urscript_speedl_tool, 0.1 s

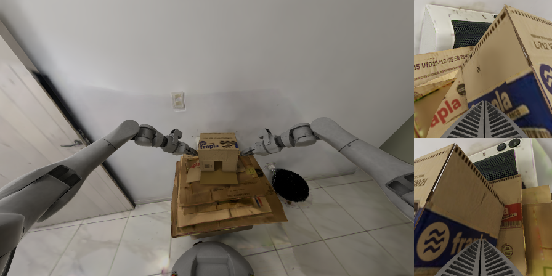R 212 521 551, -52 74 43, 85 47 24, 0. L -74 528 564, 60 71 38, 80 -51 -32, 0. Base. Camera 1504, -1 58 82, 100 1 0

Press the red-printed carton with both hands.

speedl(in_tool([-0.045, 0.067, 0.078, -0.11, 0.16, -0.09]), a=5) # right
rq_move(255) # right
speedl(in_tool([-0.082, -0.081, 0.061, 0.11, 0.13, 0.05]), a=5) # left
rq_move(255) # left
set_base([0.000, 0.000, 0.00])
